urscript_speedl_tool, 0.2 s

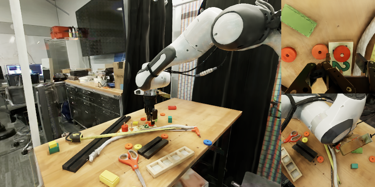R 47 367 785, 2 100 0, 34 -1 -94, 51. Camera 406, -1 24 97, 100 4 0

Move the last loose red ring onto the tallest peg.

speedl(in_tool([0.000, 0.002, 0.001, 0.01, -0.02, 0.00]), a=5)
rq_move(96)
